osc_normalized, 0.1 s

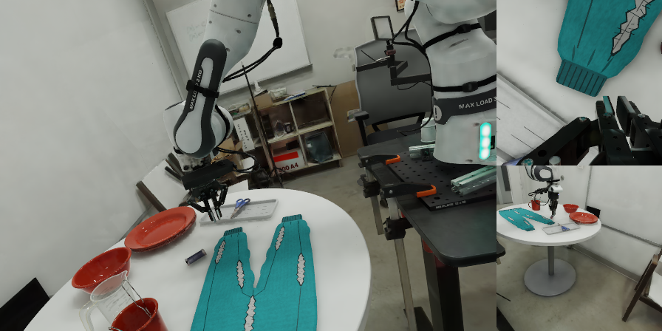R 655 -62 72, 2 1 -100, 89 46 2, 12. Camera 346 679 439, 21 -93 -30, -95 -11 -30

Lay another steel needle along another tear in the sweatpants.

[0.025, -0.080, 0.002, 0.001, 0.000, 0.112, 0.71]
